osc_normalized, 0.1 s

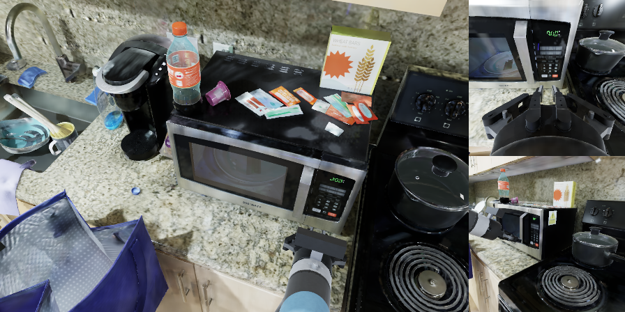R 594 -27 148, 86 3 -50, 3 -100 -1, 21. Camera 148 1 859, 63 24 -74, 36 -93 0

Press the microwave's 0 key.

[-0.016, -0.005, 0.010, 0.000, 0.000, 0.000, -0.44]
